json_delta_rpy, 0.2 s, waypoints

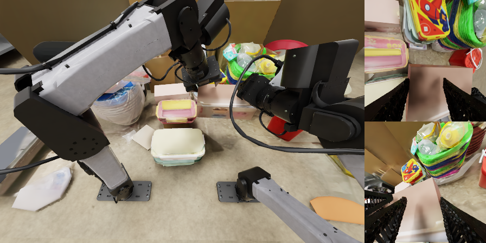R 227 -203 307, 88 2 -48, -23 -87 -45, 66. L 276 -74 294, 40 -37 -84, -2 -92 40, 64. Camera -86 1 553, 62 1 -78, 1 -100 -1

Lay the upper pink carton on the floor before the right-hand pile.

{"right": {"position": {"x": -3.4, "y": -6.9, "z": -17.1}, "rotation": {"roll": 1.0, "pitch": 0.7, "yaw": 4.7}}, "left": {"position": {"x": -5.4, "y": -57.0, "z": -1.7}, "rotation": {"roll": -7.4, "pitch": -1.7, "yaw": -3.2}}}
